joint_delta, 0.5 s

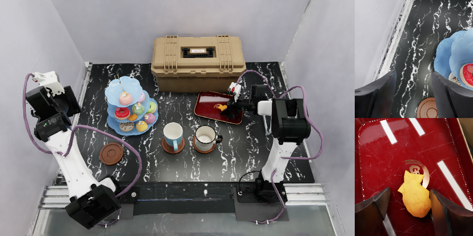R joints -1 113 56 7 -54 -41, 416 -200 23, 40 80 -45, 88 -47 -4, 57. L joints 34 60 67 -38 14 8, 277 443 286, 84 27 -48, 31 -95 1, 49. Camera -184 20 947, 51 2 -86, -1 -100 -3

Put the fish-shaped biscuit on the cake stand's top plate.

R500503502511507501501 L500500500500500500501
